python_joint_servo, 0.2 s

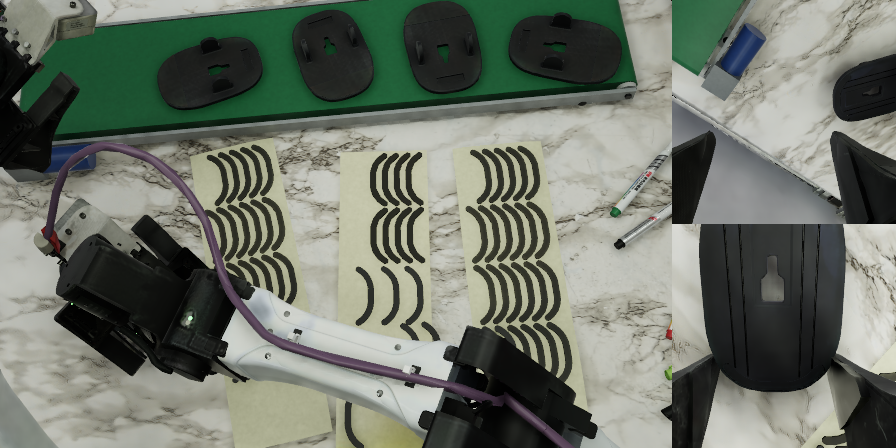R joints 71 151 133 -29 11 10, 246 294 32, 41 58 -70, 82 -58 0, 79. L joints 15 114 117 -82 15 59, 385 397 178, 21 -19 -96, -72 -69 -2, 87. Camera 4 0 852, 38 10 -92, 4 -99 -9
right.servo_j([1.233, 2.632, 2.329, -0.502, 0.194, 0.183])
right.gripper.move(0.079)
left.servo_j([0.261, 1.995, 2.037, -1.437, 0.261, 1.036])
left.gripper.move(0.087)

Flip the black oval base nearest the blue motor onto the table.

right.servo_j([1.239, 2.635, 2.310, -0.495, 0.199, 0.176])
right.gripper.move(0.061)
left.servo_j([0.275, 2.038, 2.029, -1.443, 0.244, 1.037])
